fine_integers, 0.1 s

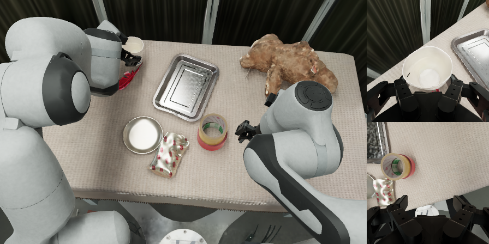R 302 -165 223, 3 9 -100, -33 -94 -9, 85. L 659 256 93, 51 -41 -76, -65 -76 -2, 66. Camera -5 25 1069, 39 2 -92, 9 -100 2
30230,-16528,22323,-30071,5187,-190,8489,65948,25623,9287,25828,-9557,9663,6582

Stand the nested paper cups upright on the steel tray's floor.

29885,-8138,17822,-29608,5370,-389,8488,62105,19003,10266,24458,-11569,8820,6600
